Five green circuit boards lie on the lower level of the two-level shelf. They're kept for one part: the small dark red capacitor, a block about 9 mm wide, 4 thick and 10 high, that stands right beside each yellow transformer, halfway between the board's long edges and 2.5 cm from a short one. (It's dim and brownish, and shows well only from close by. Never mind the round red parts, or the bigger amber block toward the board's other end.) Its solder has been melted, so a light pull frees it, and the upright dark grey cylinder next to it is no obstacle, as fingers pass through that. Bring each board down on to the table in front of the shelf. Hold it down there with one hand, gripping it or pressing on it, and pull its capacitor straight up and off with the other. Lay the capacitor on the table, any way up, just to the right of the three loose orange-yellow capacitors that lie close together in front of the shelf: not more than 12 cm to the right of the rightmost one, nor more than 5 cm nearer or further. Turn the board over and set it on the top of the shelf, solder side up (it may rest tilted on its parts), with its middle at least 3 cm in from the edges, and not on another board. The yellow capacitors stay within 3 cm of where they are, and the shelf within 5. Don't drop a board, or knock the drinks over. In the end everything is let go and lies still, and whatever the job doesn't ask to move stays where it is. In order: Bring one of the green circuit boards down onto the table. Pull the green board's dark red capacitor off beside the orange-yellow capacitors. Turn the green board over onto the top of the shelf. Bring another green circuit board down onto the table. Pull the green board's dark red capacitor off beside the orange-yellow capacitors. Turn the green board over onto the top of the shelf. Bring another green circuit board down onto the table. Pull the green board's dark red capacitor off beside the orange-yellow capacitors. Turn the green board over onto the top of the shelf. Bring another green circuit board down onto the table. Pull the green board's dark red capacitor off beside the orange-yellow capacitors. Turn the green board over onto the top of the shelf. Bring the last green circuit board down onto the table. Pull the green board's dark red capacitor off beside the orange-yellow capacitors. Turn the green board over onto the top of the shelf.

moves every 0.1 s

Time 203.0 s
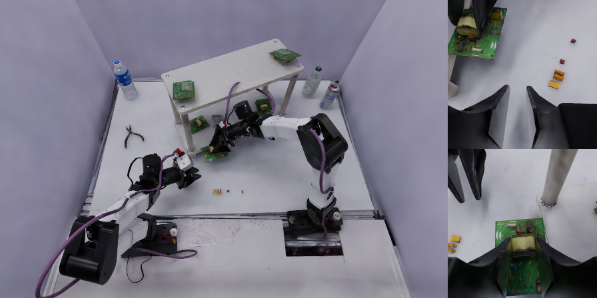C560 R492710371410537476475502597028 L481714349585531542545499410019

R541513479507516506490 L501496501502500500500
R531529488505515504490 L505491505506503498500
R523536493503512502490 L509487508510505496500
R511527502504509502490 L519491516512513493500
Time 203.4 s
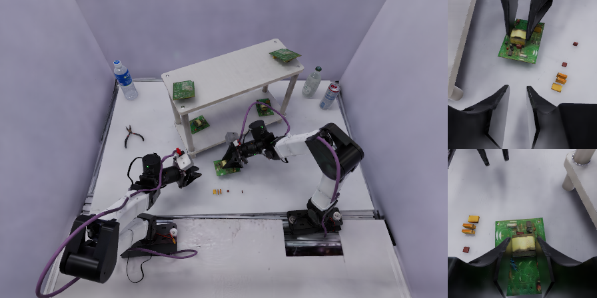C560 R503720362408537484484502599028 L482713350586528543544502410019

R505523506503506502490 L529495520513520491500
R504520506501505500490 L536508524509525490500
R506518503499504499490 L541506530510527489500
R506511503500504499490 L536495531512522490500
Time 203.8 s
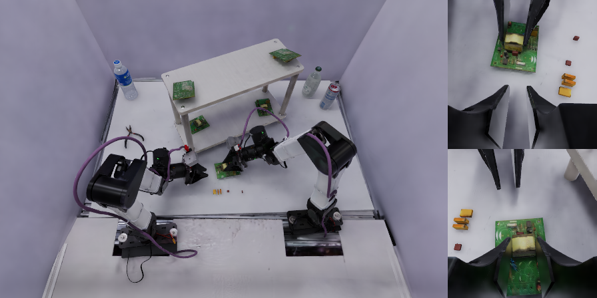C560 R503726362408537486486502599028 L489725356593526526529492404019

R505506504500503499490 L529492525510517492500
R505505504500503499490 L518489512508511494500
R505504503500503499490 L512490504506508496500
R505504503500503499490 L509490500504506497500
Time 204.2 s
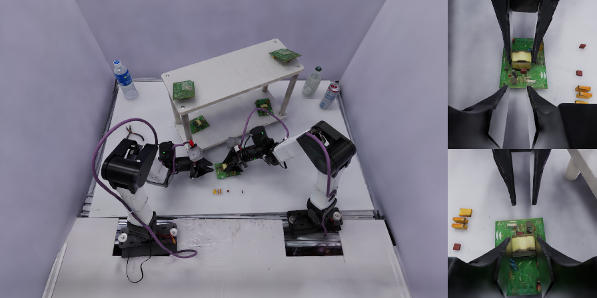C560 R503727362408536486486502599028 L493725360596521519520496402019

R505504503500503499490 L508490500504505497500
R505504503500503499490 L507491501503504498500
R504503502 L507491501503504498500
R502502501 L506493501502504498500
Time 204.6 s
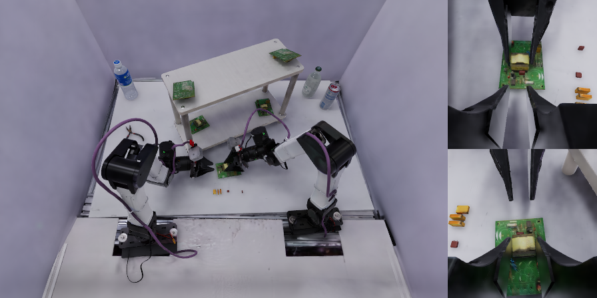C560 R504727363408537488488502599028 L494724361596520518519497402019

L504495501502503499500
L502497500
hold
hold
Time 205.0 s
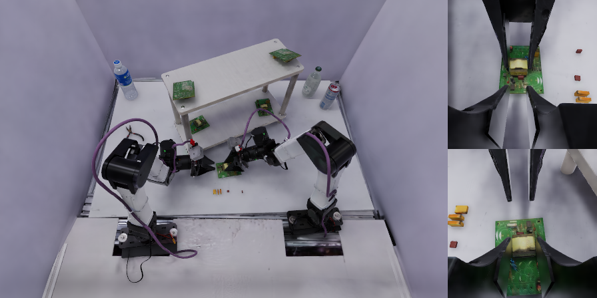C560 R505728363408537489489502599028 L495723361597518516516499401019

hold
L503500503501498500500
R500501500 L506499506502497500500
L511502507502497499500
R500502500 L515507508501495500500
L514513508500495500500
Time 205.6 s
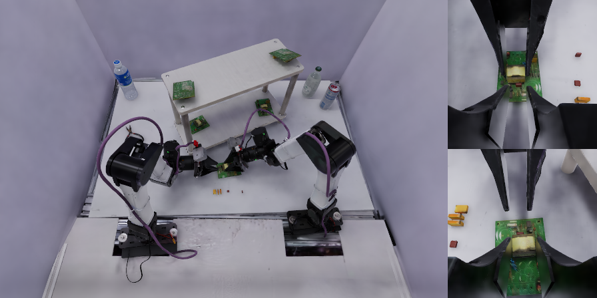C560 R505728363408537489489502599028 L499724360597518514514500401019

L512514507499495500500
L506511508499495500500
L503509508499495500500
L501504508500496500500
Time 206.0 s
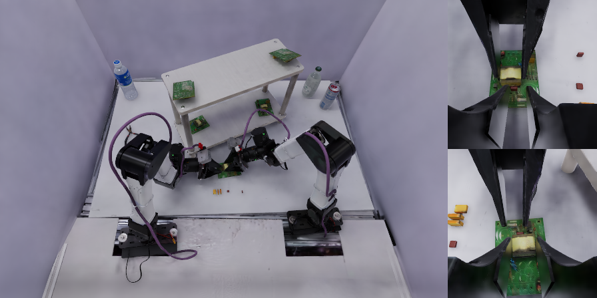C560 R505728363408537489489502599028 L502728360597518513514499401019

L500503507500496500500
L499502507500496501500
L499502506499496501500
L499503505499496501500
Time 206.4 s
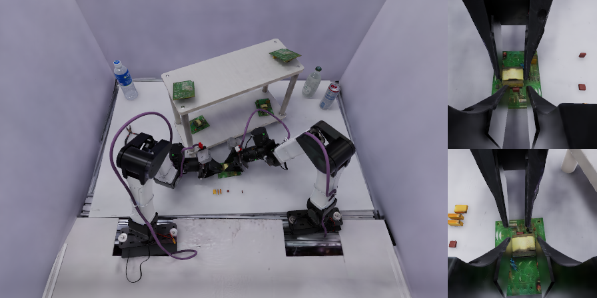C560 R505728363408537489489502599028 L502728360597518514514500401019

L499503505499496501500
L499503504499497501500
L499502503
L499502501
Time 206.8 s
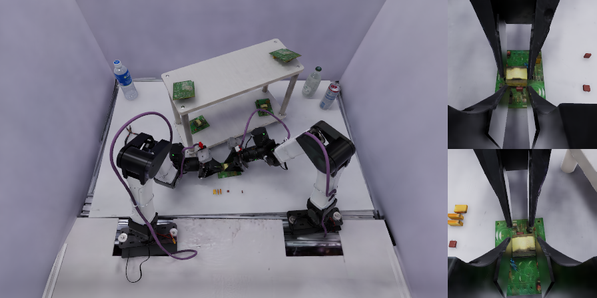C560 R505728363408537489489502599028 L502728361597519517517500401019

hold
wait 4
L501500500
L501500501501500499500
L501504500
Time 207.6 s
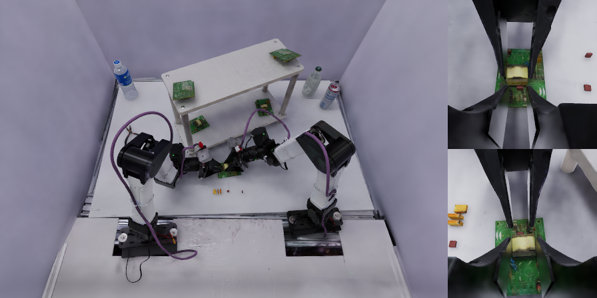C560 R505728363408537489489502599028 L502729361597519517517499402019

L501507500
L502506500
L502504501501499499500
L504502501
